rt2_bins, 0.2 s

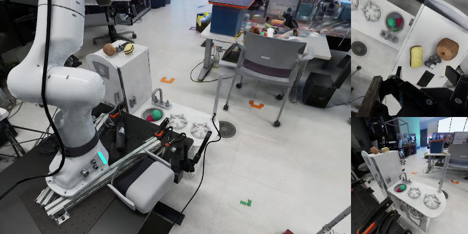R 655 350 562, 0 0 -100, -50 87 0, 87. Camera -253 -527 984, 63 38 -67, 51 -86 0

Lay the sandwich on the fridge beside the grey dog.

1 128 128 128 128 128 128 0
